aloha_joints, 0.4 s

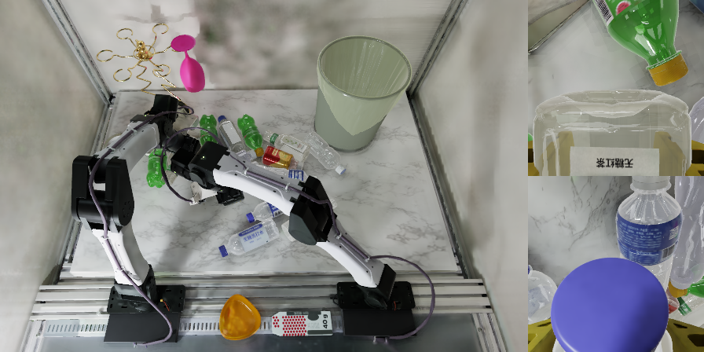R joints 63 139 137 -88 26 -47, 287 75 125, 38 -20 -90, 89 34 30, 54. L joints -6 109 80 -39 6 14, 436 228 92, 36 -16 -92, -38 -93 1, 44. Camera -164 -10 951, 50 0 -87, -1 -100 -1
[-0.111, 1.896, 1.400, -0.680, 0.099, 0.236, 0.48, 1.105, 2.430, 2.399, -1.528, 0.453, -0.817, 0.58]

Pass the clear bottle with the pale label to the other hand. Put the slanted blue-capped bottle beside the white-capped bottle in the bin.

[-0.163, 1.829, 1.529, -0.936, 0.064, 0.051, 0.00, 0.987, 2.219, 2.348, -1.470, 0.393, -0.777, 0.14]
